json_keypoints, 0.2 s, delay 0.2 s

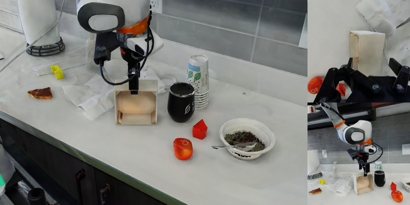R 453 -90 139, 17 19 -97, 67 70 25, 84. Camera -157 -792 687, 58 59 -55, 72 -70 1
{"arm": {"points": [433.2, -112.1, 255.2, 418.3, -125.9, 126.0, 487.8, -53.3, 151.9]}}

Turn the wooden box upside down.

{"arm": {"points": [459.6, -89.0, 251.8, 423.5, -126.1, 131.8, 496.1, -51.9, 131.8]}}
